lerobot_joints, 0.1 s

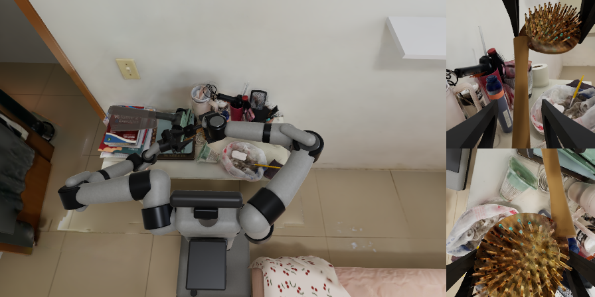R joints -90 37 -73 -125 7 59 -67, 380 20 325, 21 4 -98, 91 36 21, 79. L joints -22 87 -52 -125 44 -40 -24, 383 122 279, 44 -90 0, -88 -43 -18, 41. Camera -176 -39 1235, 47 1 -88, 4 -100 1
{"right_j1.pos": -89.8, "right_j2.pos": 36.7, "right_j3.pos": -72.7, "right_j4.pos": -125.1, "right_j5.pos": 7.2, "right_j6.pos": 59.0, "right_j7.pos": -67.2, "right_grip.pos": 88, "left_j1.pos": -21.7, "left_j2.pos": 87.1, "left_j3.pos": -51.6, "left_j4.pos": -125.2, "left_j5.pos": 44.5, "left_j6.pos": -40.2, "left_j7.pos": -23.6, "left_grip.pos": 46}

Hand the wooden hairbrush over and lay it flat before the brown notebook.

{"right_j1.pos": -89.8, "right_j2.pos": 36.7, "right_j3.pos": -72.7, "right_j4.pos": -125.1, "right_j5.pos": 7.2, "right_j6.pos": 59.0, "right_j7.pos": -67.2, "right_grip.pos": 43, "left_j1.pos": -22.3, "left_j2.pos": 86.1, "left_j3.pos": -51.4, "left_j4.pos": -125.6, "left_j5.pos": 43.8, "left_j6.pos": -38.9, "left_j7.pos": -22.9, "left_grip.pos": 46}
